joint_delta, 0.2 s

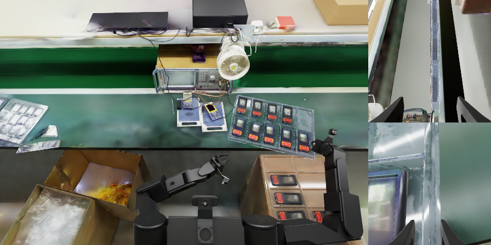R joints -30 75 20 -73 -87 -5 54, 476 -614 780, 70 0 -72, -24 -94 -23, 23. L joints 38 -13 -61 112 -47 -25 -20, 392 -142 779, 57 -82 0, 0 -1 -100, 49. Camera -123 48 1860, 56 3 -83, 2 -100 -3

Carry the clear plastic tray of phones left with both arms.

R501501498502500499501501 L500500500500500500500501
